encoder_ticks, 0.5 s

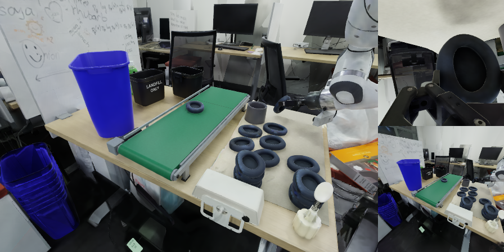R joints -2 50 -38 -112 135 117 -130, 641 -348 83, 90 7 -43, -1 99 13, 77. Camera 180 481 465, 72 -45 -53, -53 -85 0
2029,2616,1612,778,3581,3374,566,77

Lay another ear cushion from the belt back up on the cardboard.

2007,2660,1625,825,3602,3358,553,55
